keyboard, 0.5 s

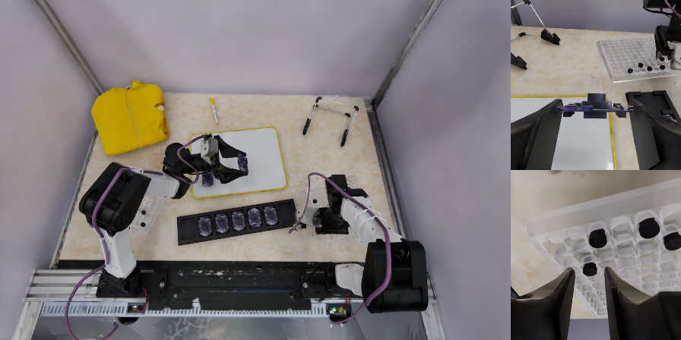R 285 904 259, 0 100 -1, -1 1 100, 30. L -25 766 424, 99 -10 10, 10 -2 -99, 64. Camera 931, 2 89 46, 100 -2 0

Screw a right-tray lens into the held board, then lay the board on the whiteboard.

L> x41
